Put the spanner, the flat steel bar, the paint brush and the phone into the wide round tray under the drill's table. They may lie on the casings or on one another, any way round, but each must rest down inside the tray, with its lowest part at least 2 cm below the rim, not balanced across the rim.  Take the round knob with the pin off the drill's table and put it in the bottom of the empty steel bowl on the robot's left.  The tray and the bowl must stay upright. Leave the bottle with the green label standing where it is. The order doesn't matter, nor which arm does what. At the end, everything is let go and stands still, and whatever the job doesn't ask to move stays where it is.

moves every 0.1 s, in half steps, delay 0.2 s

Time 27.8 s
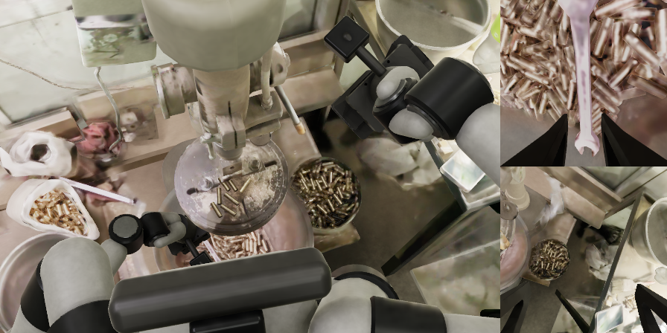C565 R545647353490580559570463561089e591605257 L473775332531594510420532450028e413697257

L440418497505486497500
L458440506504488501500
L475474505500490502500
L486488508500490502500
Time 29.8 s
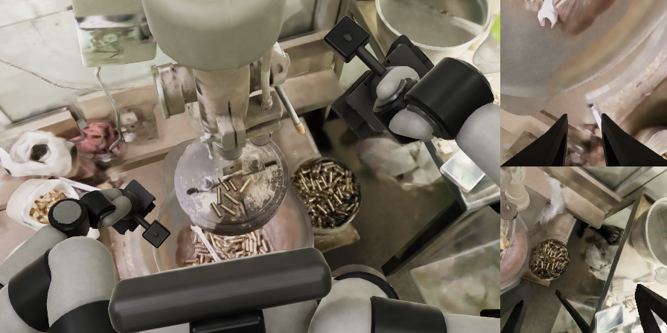C565 R545647353490580559570463561089e591605257 L441755341514597518436522426028e395674256

L475502526503488507500e499498514
L477500526503490507500
L481500523501492504500
L484504521501492504500
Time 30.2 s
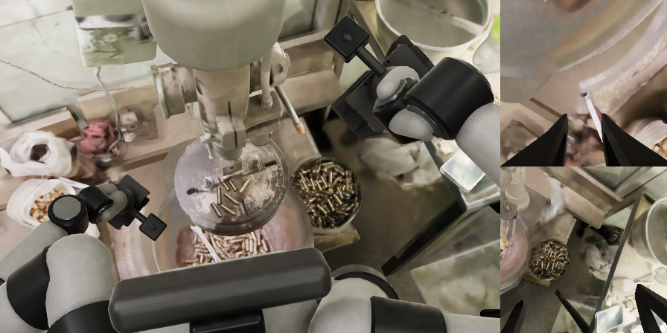C565 R545647353490580559570463561089e591605257 L436756345507598519440520422028e395675258

L481504523501490504500
L479506525501488504500
L479506525503490505500
L479506525503490505500
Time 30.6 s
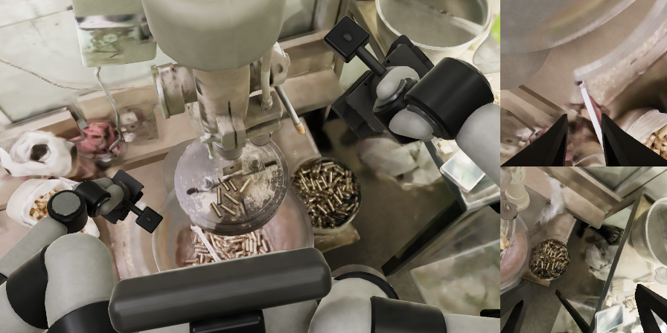C565 R545647353490580559570463561089e591605257 L431757348502598518444517419028e396677259

L481506523501490506500
L481506523501490506500
L486506522501490504500
L484510521501490504500
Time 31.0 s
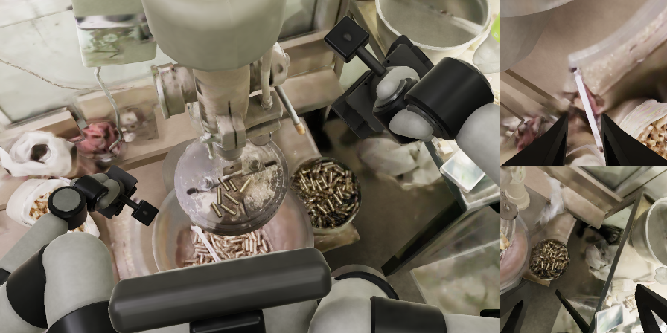C565 R545647353490580559570463561089e591605257 L426759351496598518449514415028e398679261

L484510521501490504500
L484510521501490504500
L483510523501492504500
L483510523501492504500
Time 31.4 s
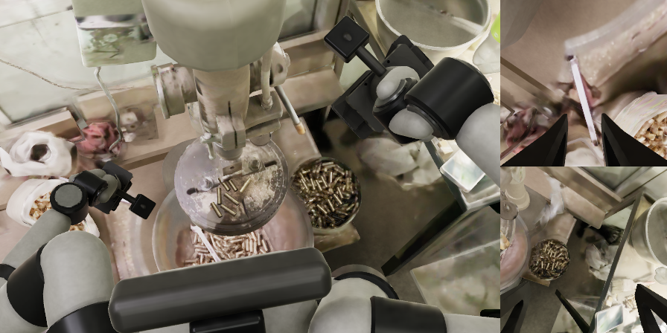C565 R545647353490580559570463561089e591605257 L421761354490598517454511412028e400682263

L483510523501490504500
L493506517502494502500
L495508517502494502500
L490512519502494502500
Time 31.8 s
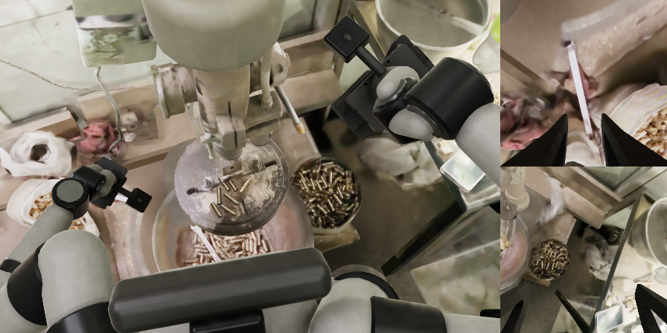C565 R545647353490580559570463561089e591605257 L417763357486598516458509410028e401684265

L486516520502492502500
L486514522501492504500
L488514522501492504500
L490514522501492504500
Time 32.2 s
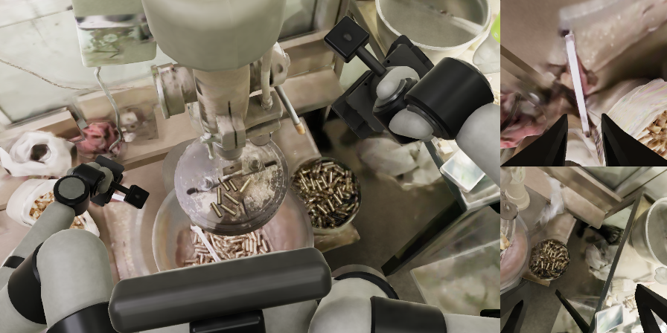C565 R545647353490580559570463561089e591605257 L414765359482597515462507408028e403686267

L488514522501492504500
L492512521502492502500
L492516519502494502500
L493520517502494502500
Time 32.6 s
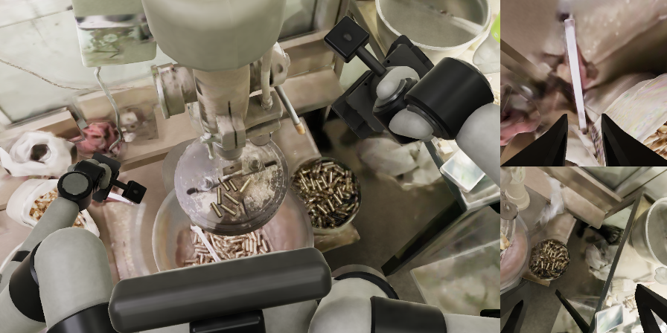C565 R545647353490580559570463561089e591605257 L409769362477596513467505406028e406689271

L495524517
L496522522504496501500
L494520521504496503500
L498520522504496503500
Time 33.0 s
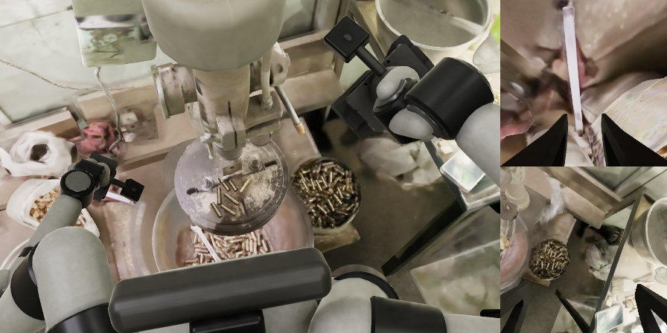C565 R545647353490580559570463561089e591605257 L406774364474596511471503404028e409691274

L498522520504496501500
L500518520504496501500
L503518517
L505516517
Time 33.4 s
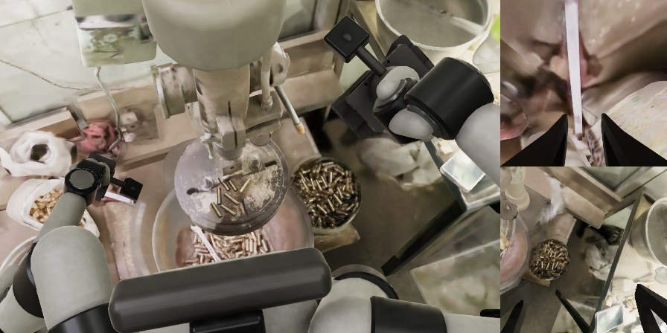C565 R545647353490580559570463561089e591605257 L403778366471595510474502403028e412693277

L506516513
L506516511
L506514513
L508514512
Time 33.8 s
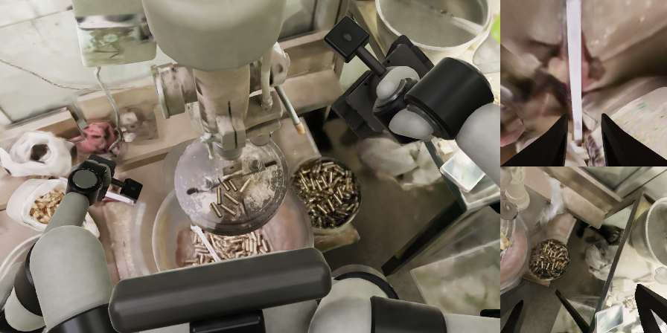C565 R545647353490580559570463561089e591605257 L402782366470595510475502403028e414694279

L508510514
L508510514
L506508513
L506506511502500498500
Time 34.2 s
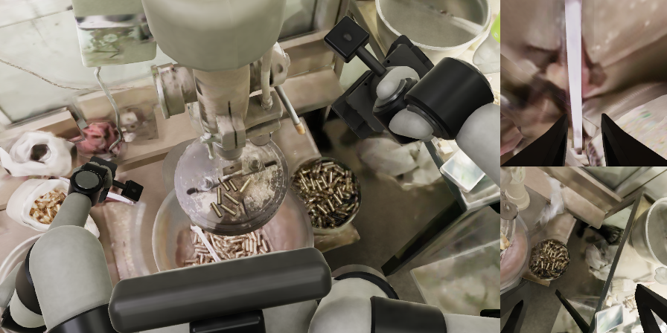C565 R545647353490580559570463561089e591605257 L402784367470595510475502403028e415694280

L506506513
L506506513
L506506513
L506508511
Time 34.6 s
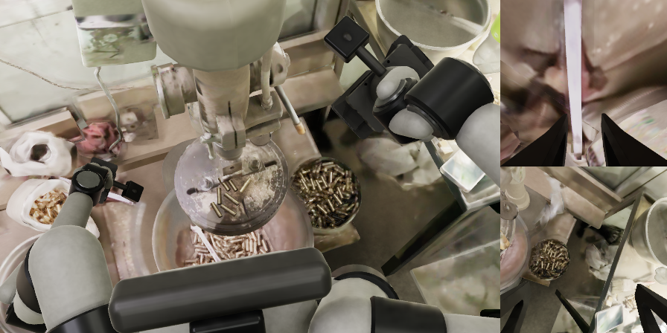C565 R545647353490580559570463561089e591605257 L402786367470595509475502403028e417695282

L506508511
L506508511
L504508513504500499500
L504506513
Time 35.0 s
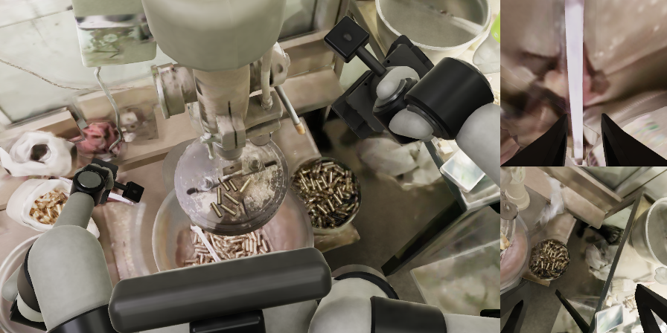C565 R545647353490580559570463561089e591605257 L402788367470595509475502403028e418695283

L506502511
L508500512
L506498511
L508498510
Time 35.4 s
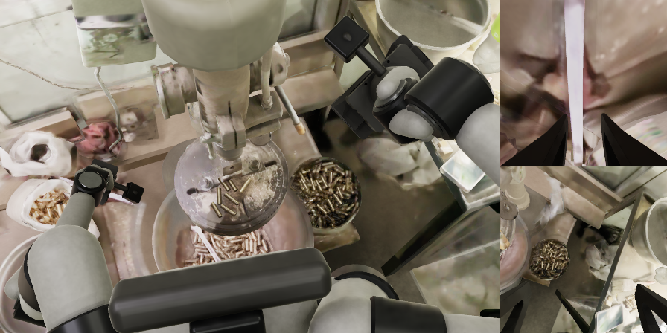C565 R545647353490580559570463561089e591605257 L401789367470595510476502403028e418695284

L506498509
L506498509
L506498509
L505498505
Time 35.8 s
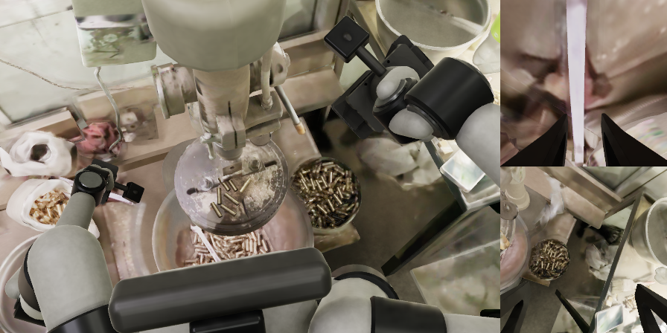C565 R545647353490580559570463561089e591605257 L402789368470595510476503403028e419695284

hold
hold
hold
L500504500
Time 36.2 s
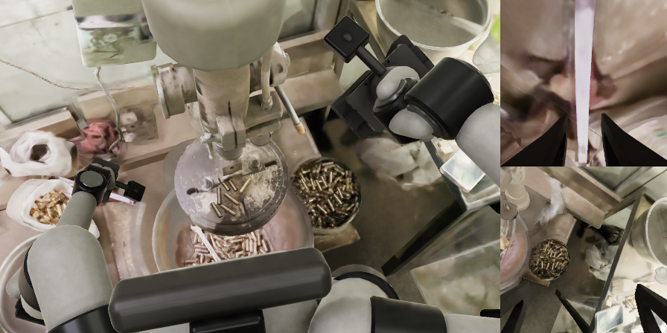C565 R545647353490580559570463561089e591605257 L402789369471595511476504403028e419696285

L498508502
L500512502
L502510502
L502508502
L502508502
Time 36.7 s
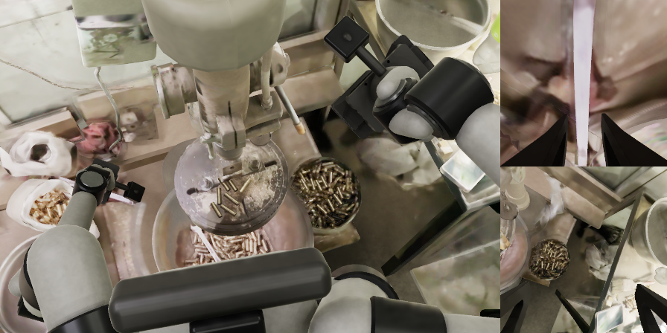C565 R545647353490580559570463561089e591605257 L402791369471595511475504403028e420696285

L500510502
L502510502
L502508502
L500508502
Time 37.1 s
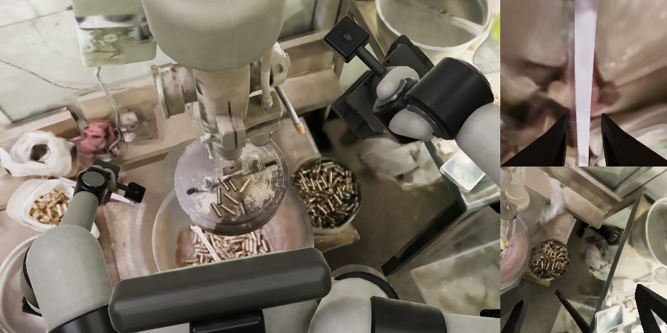C565 R545647353490580559570463561089e591605257 L402793369471595511475504403028e421696287

L500510502
L502510500
L502510500
L502510500
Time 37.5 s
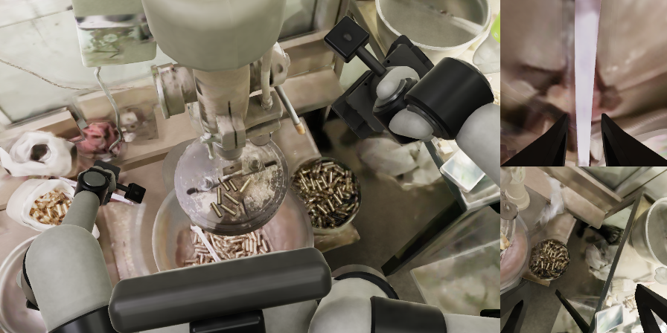C565 R545647353490580559570463561089e591605257 L402794369470595511475504403028e422696289

L500510502
L502508502
L502508502
L502510502
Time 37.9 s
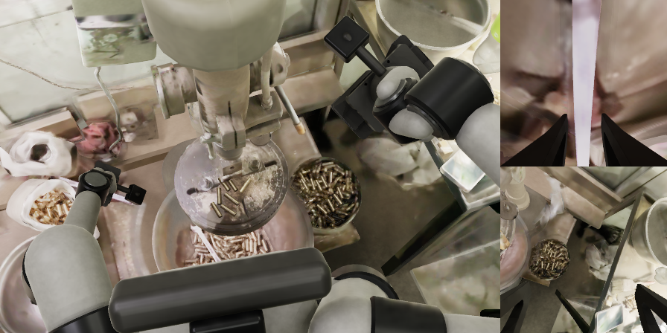C565 R545647353490580559570463561089e591605257 L401796369470595511475504403028e424696291

L502510500
L504508501
L504504503500500500471
L500502502500498500471
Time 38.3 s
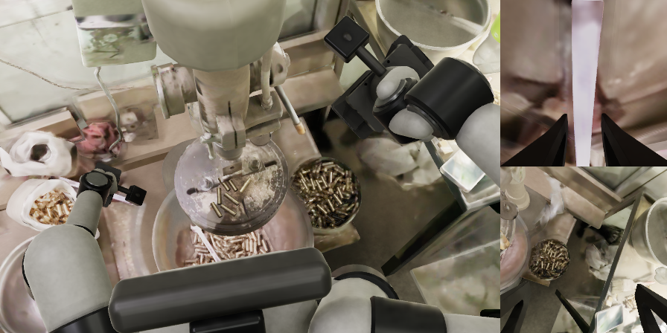C565 R545647353490580559570463561089e591605257 L401798369470595511475504403028e425695292

L500500500500498500485
L500500498500500500490
L500502498498500500490
L502500500500500500490
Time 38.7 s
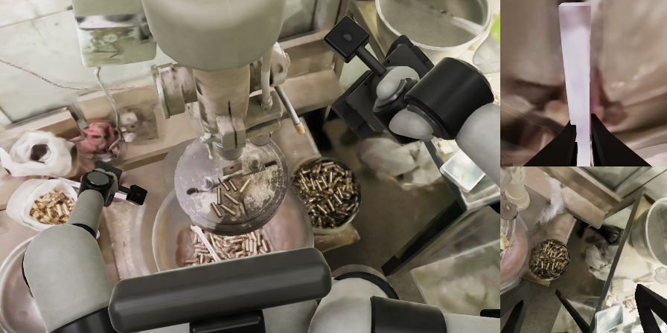C565 R545647353490580559570463561089e591605257 L402798370471595511476504403011e426695293

hold
hold
hold
hold
